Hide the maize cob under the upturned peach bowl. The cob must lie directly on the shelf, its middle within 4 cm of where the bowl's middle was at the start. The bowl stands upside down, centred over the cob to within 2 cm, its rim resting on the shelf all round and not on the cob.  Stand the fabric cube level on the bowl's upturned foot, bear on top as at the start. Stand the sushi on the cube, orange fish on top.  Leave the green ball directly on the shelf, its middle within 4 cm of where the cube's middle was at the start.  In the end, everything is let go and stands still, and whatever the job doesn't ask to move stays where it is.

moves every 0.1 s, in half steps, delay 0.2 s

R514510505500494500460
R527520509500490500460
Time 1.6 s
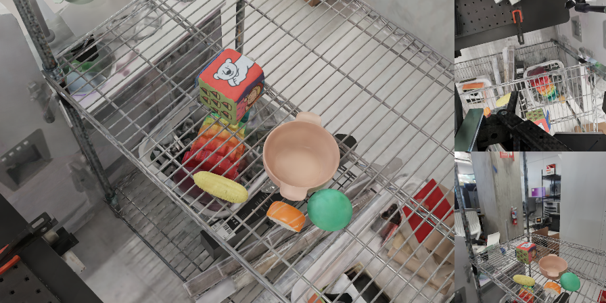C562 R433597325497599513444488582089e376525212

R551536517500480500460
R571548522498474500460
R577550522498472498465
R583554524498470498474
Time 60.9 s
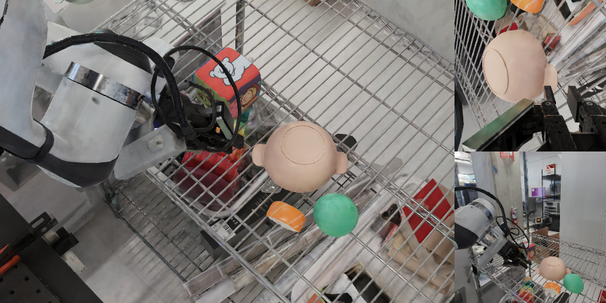C562 R504698358573569498431573501022e432559296

R504504504
R504506504
R502506504
R502506504
R502506504
R502506506
R502504506
R502502506
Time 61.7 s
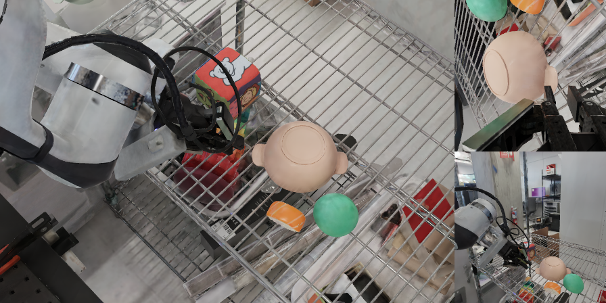C562 R505699357573569498431573501022e432559296

R502502506
R502500504
hold
hold
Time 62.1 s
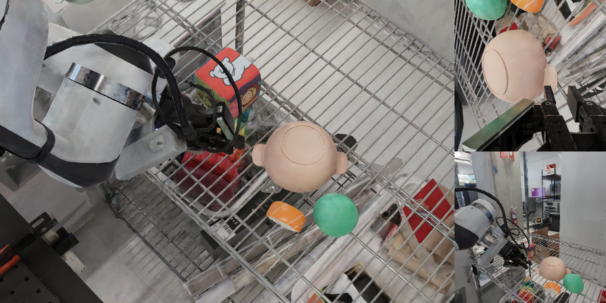C562 R505699358573568498432573501022e432559297

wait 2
R494482498
R490466499
R484436505498494504500
R476408509496488508500
R479410515489476517500
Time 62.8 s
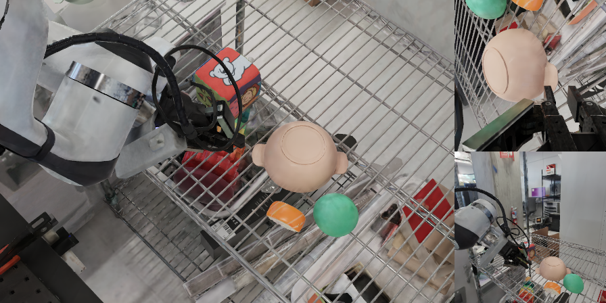C562 R505698359573569499431573502022e432558296

R481424515485468525500
R487444513482462529500
R493460510480460533500
R493470512478458533540
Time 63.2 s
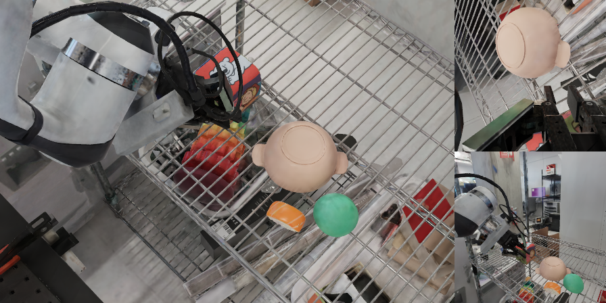C562 R503687366566575505426566490022e432553292

R493470520478456533540
R494470528480456531540
R494468534482454531540
R496470536482454531540
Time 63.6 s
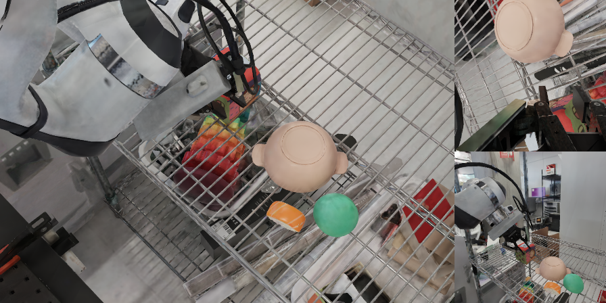C562 R503685369551586508419550469042e438551286

R496472536482454533538
R500476536480454531530
R500482536480454531521
R498486538480454533512
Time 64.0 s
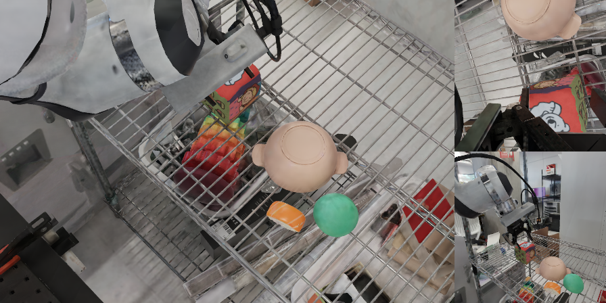C562 R503680375534593511421535449077e445551281

R498488540480456533500
R498486542480456535500
R498486544480456535500
R498490534485466527500
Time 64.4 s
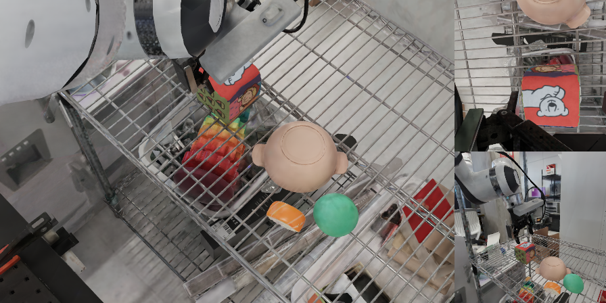C562 R503677380518598507430518431089e451556279

R500500532487470523500
R499510526487472523500
R497510518489478519500
R499512514493486512500
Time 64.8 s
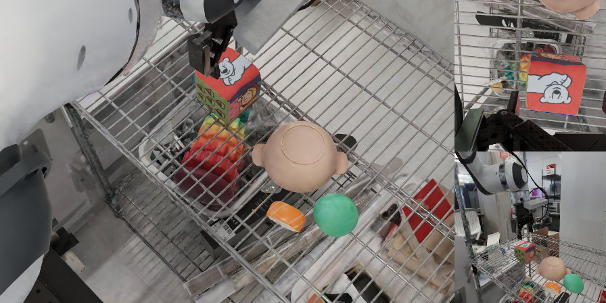C562 R503676384506600503440506420089e455563281

R498514508494492508500
R494514504496494506500
R494512502496494504500
R494510500496494504500
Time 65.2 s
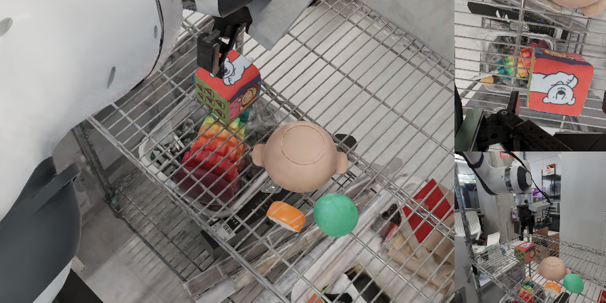C562 R504679386502600502443502418089e457568283

R494506500496494502500
R496500500496496502500
R496496500496496502500
R498492500
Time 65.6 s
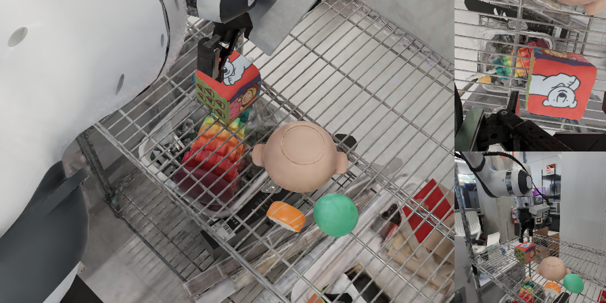C562 R503682386500600501443501418089e457570284

R498492498
R498492498496496500500
R496494498
R496494498
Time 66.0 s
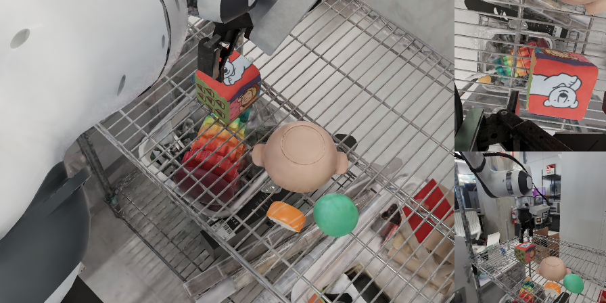C562 R503682386500600501444501417089e457571284

R498496498
hold
hold
hold
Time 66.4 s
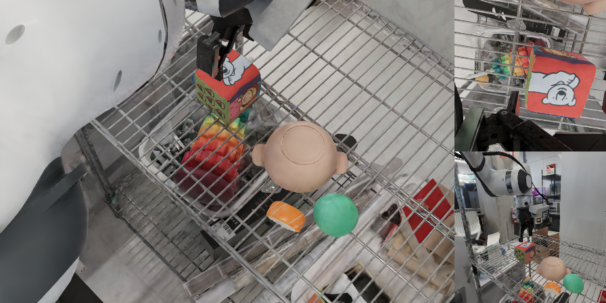C562 R503681386500600500445500417089e457571284

hold
R498506498500504500500
R498510498500510500500
R496518498500520500500
R494524500500530500500
R494540500500532500500
R496552502502530498500
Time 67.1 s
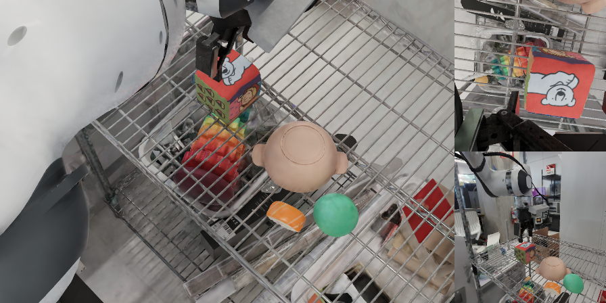C562 R502682386499600499441499419089e457571285

R500546506502522498500
R502546508504516498500
R505542510504512496500
R507538512504510496500
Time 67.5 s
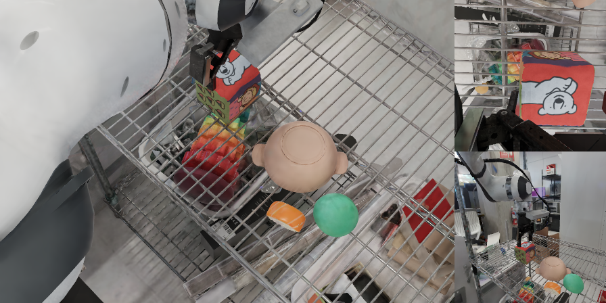C562 R501689384498600498434497425089e457574286

R507534512504508496500
R507526512504508496500
R509522512504506496500
R509522512504506496500
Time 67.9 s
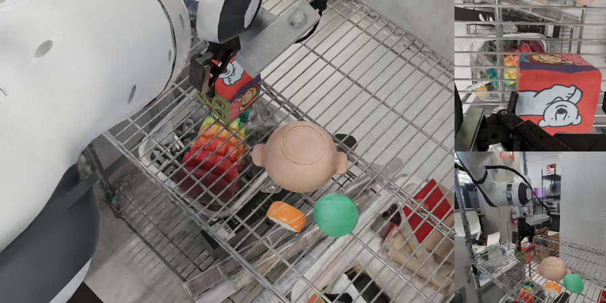C562 R501693384498600498433497426089e457577287

R509522512504506494500
R509524512504506494500
R509522512504506494500
R509518512504506494500
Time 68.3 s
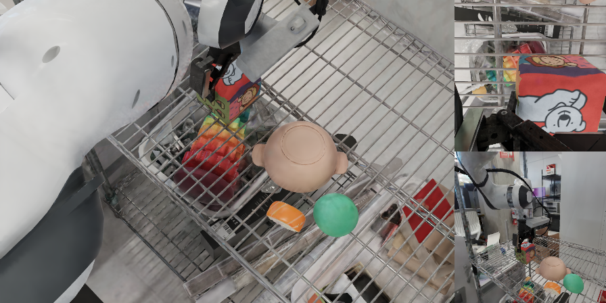C562 R501696384497600498433497426089e458578287

R509512512504506494500
R509508510504506494500
R509504510504506494500
R509504510504506494500
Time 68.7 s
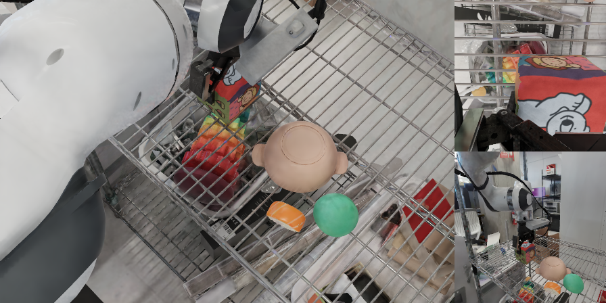C562 R501697385497600498433497426089e458579288

R506504506504504496500
R504502504
hold
hold
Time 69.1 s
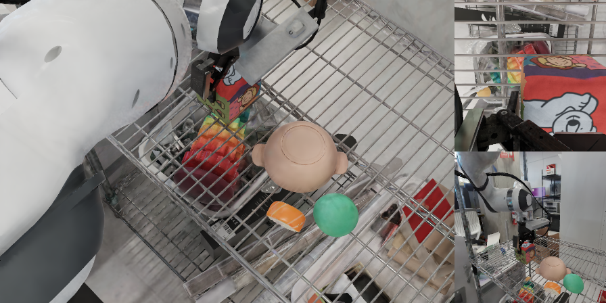C562 R502698386499600500431499428089e457580288

hold
hold
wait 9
R500498498500502500460
R500498498500502500460
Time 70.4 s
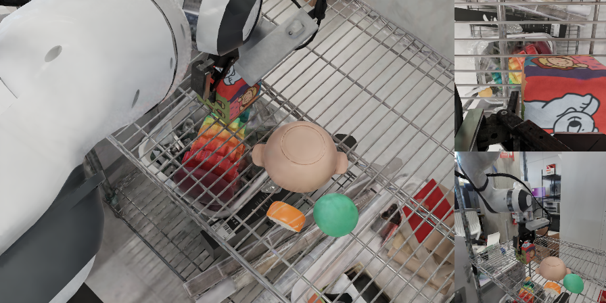C562 R502698386500600500431500428089e457580288

R500498498500500500460
R500498498500500500460
R500500496498500500460
R498500496498500500460
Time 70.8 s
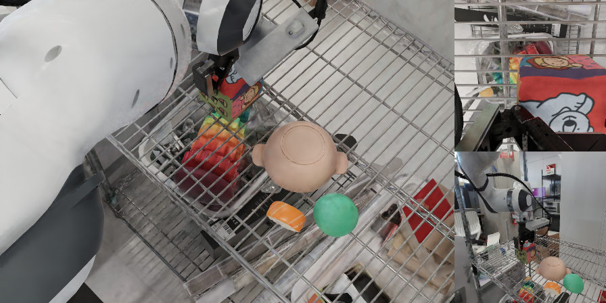C562 R502698386500600500431500428070e457580288

R498500496498500500460
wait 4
R500482498
R500464498
R502424494500504500490
R504388492500506500490
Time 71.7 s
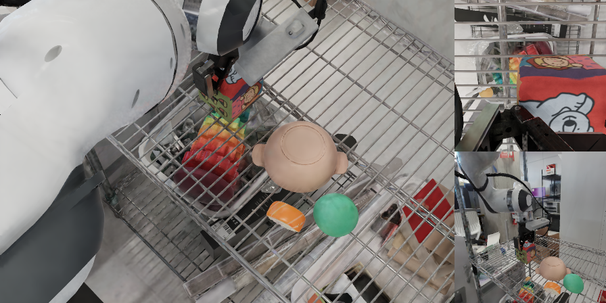C562 R502698386500600500431500428070e457578288

R513388477500522502490
R522402463498536504490
R527434450498546506490
R529462448500550506490
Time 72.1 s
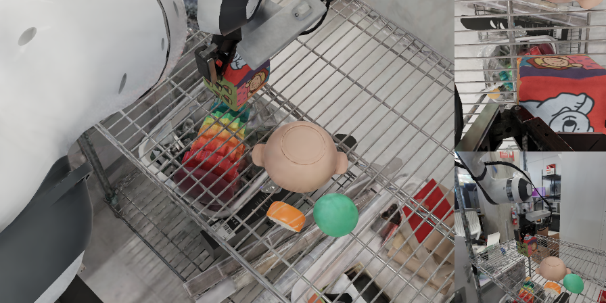C562 R506684385503600500425502434070e457572285

R533480448500552506490
R533486452502554506490
R534484456502556504490
R536480460504556504490
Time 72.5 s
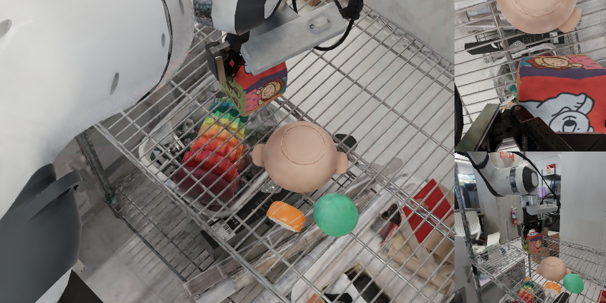C562 R512681376501600498411500455070e457567281

R536476464504554502490
R536476464506554502490
R536476466506554502490
R536478466506554502490
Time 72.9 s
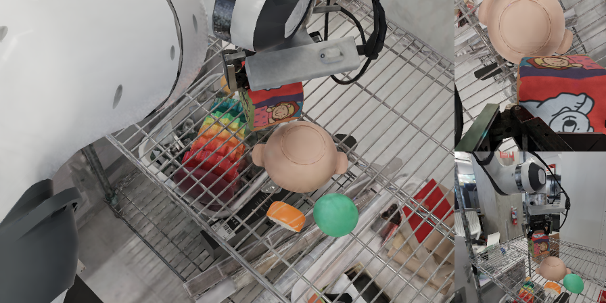C562 R519679369501600497402500481070e458565279

R538478466506556502490
R538478468506556502490
R538478468508554502490
R538480470508552502490
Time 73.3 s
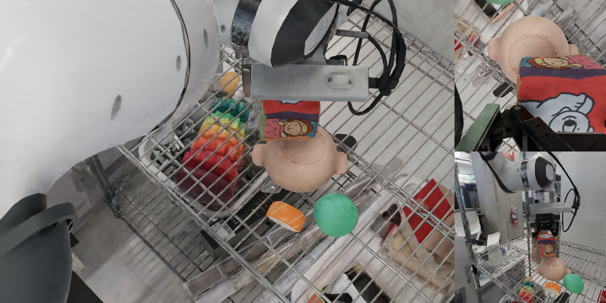C562 R525678361501600497400501508070e458563276

R525482483508538502490
R516498491506530502490
R508510500506522502490
R506518504506518502490
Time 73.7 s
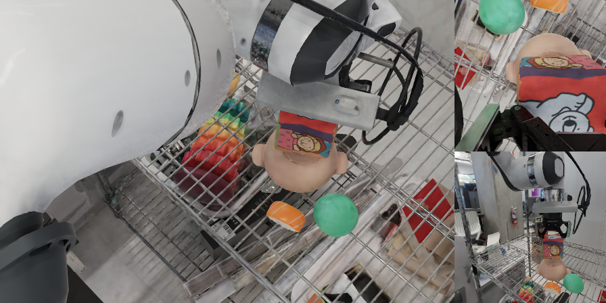C562 R531677355500600497405501530070e459562275

R504518508506514502490
R505520514508510502490
R503520520508506502490
R501522524508504502490
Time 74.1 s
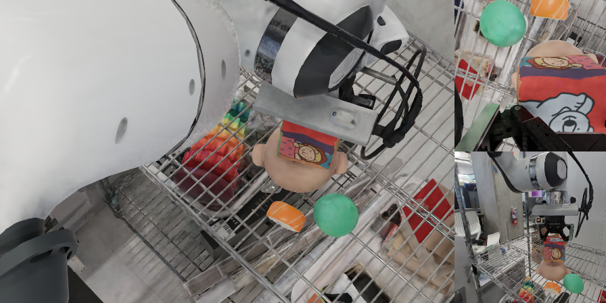C562 R532679353500600496407502537070e459562274

R501522524508502502490
R501520524506502502490
R501520524506502502490
R503514526506502500490
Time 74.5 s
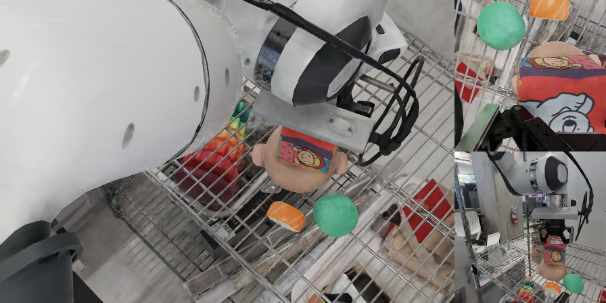C562 R532682352500600497407501538070e460563274

R503510526508500500490
R503506526506500500490
R503504526506500500490
R503504524506500500490
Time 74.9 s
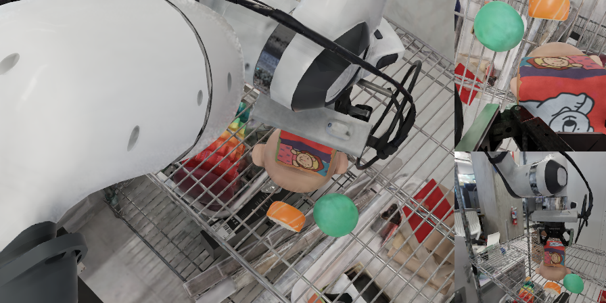C562 R531683353500600497408501538070e460563275

R503502524506500500490
R503504522
R503502516
R505502512
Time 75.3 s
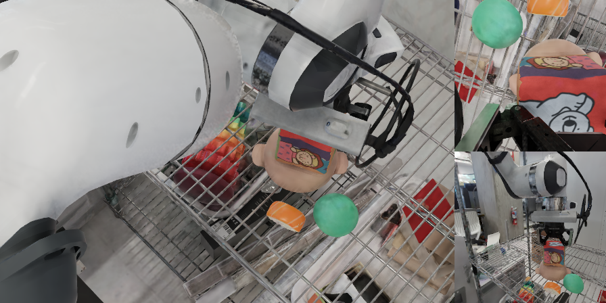C562 R531683354500600499408501539070e460564275

R506500508
R506500504
R504500502
hold
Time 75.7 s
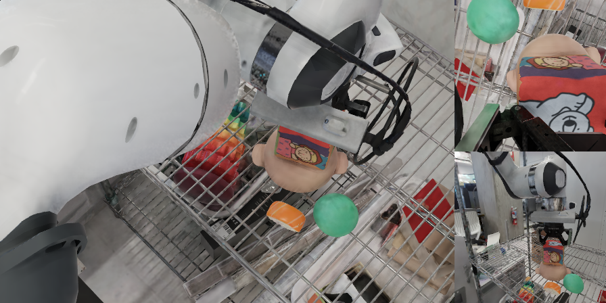C562 R532684356501600500408501539070e460564276

hold
hold
hold
hold
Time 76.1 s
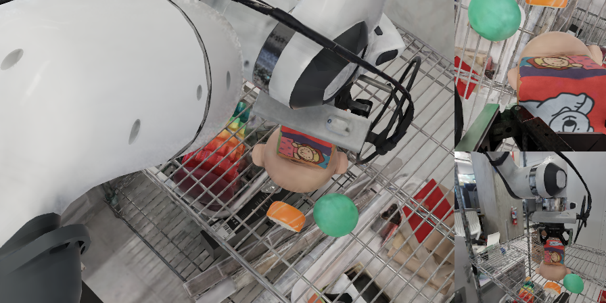C562 R532684356501600500408500538070e460565276

hold
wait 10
R500498498500500502519
R500498498500500502519
R500498500500500500519
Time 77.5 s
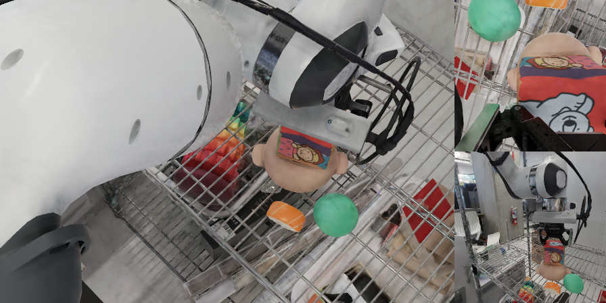C562 R532684356500600500408500538070e460565276

R502498500500500500518
R500500500500500500510
hold
hold
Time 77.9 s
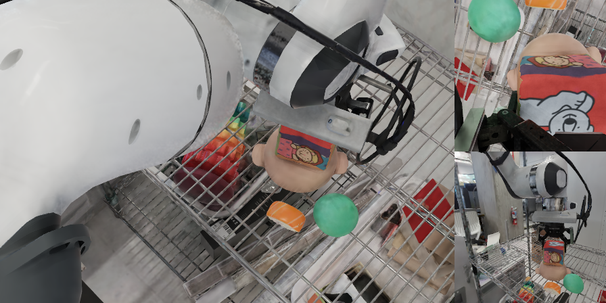C562 R532684356500600500408500538089e460565276

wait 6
R500482500
R500462500
R500422496500496500500
R500384492500494498500
R495390478502478496500
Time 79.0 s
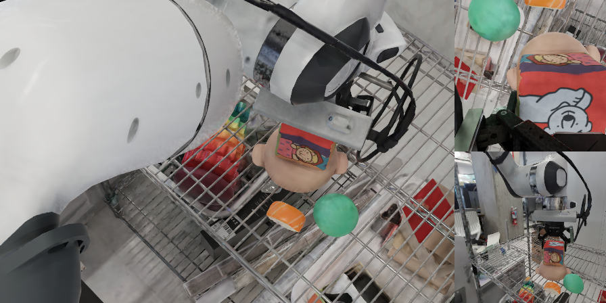C562 R532681356500600500407500538089e459563275

R488412467502464494500
R479452453502454494500
R473484443502448494500
R475498443504446492464
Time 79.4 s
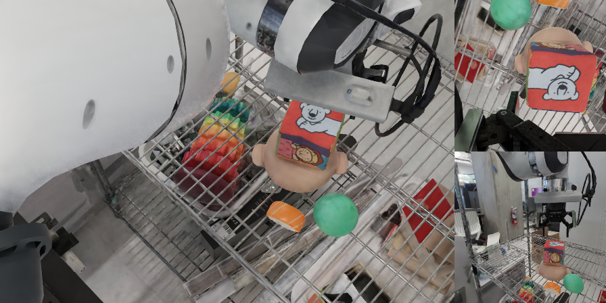C562 R533666355502600501403501524089e457556272

R479502445503444488464
R481500445503444486467
R481496447503442484476
R479492447503442484485
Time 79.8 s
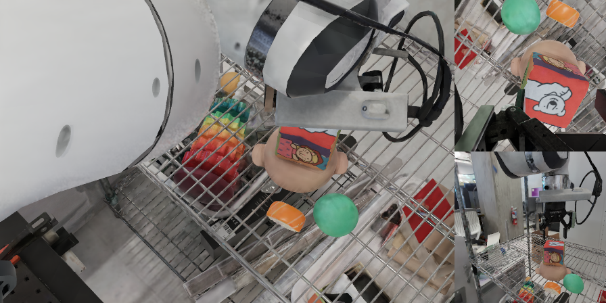C562 R530667349502600503400502498067e456551266

R479490447503442484495
R479490447503442484500
R479490447503444484500
R479492449505444484500
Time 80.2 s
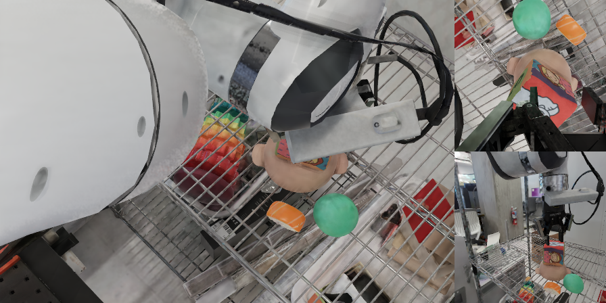C562 R529667343505600506405507470053e455546261

R479492449505442486500
R479492449505442486500
R481490449503442484500
R481492449503444484500
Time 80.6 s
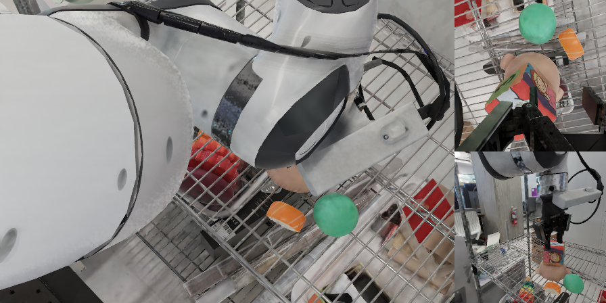C562 R527667337506599511417511445053e453543255

R479494451503444484500
R479522453505444484500
R482548457505448484500
R484548467503462488500
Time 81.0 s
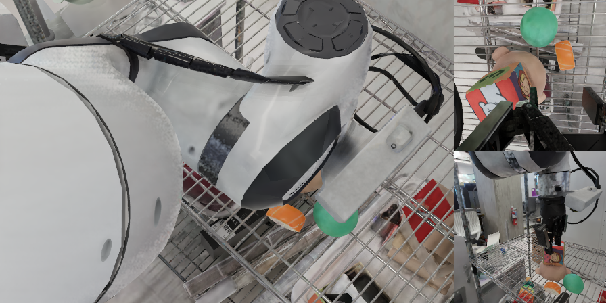C562 R525668331507599515436516425053e453541250

R487556481503474490500
R492554494504484492500
R496552500504488492500
R500550502504492494500
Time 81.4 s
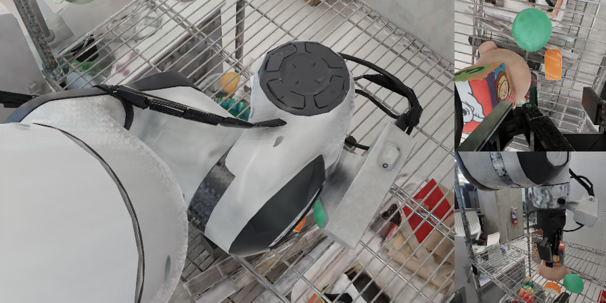C562 R523675327508598516449518416053e455542247

R500542504504494494500
R502534506504494494500
R504528508504496494500
R506524508504496494500
